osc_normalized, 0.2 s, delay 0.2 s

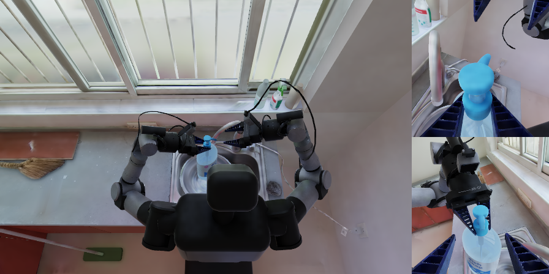R 352 -33 633, 5 96 -29, 95 -14 -27, 68. L 344 46 556, 13 -91 -40, -93 -25 26, 34. Camera -132 39 1575, 45 2 -89, 0 -100 -2

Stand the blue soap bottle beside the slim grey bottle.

[-0.002, 0.077, -0.043, 0.015, -0.004, 0.002, -0.34, 0.000, 0.000, 0.000, 0.000, 0.000, 0.000, 1.00]
